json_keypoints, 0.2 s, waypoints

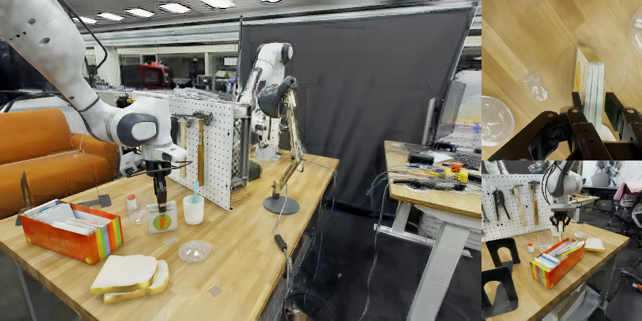R 638 77 91, 0 0 -100, 60 80 0, 29. Camera 161 -475 481, 83 46 -31, 50 -87 4
{"arm": {"points": [638.1, 76.4, 210.9, 623.3, 57.1, 90.8, 653.1, 96.7, 91.0]}}

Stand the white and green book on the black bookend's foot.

{"arm": {"points": [636.3, 76.2, 211.9, 621.9, 58.1, 91.9, 649.9, 95.3, 91.9]}}
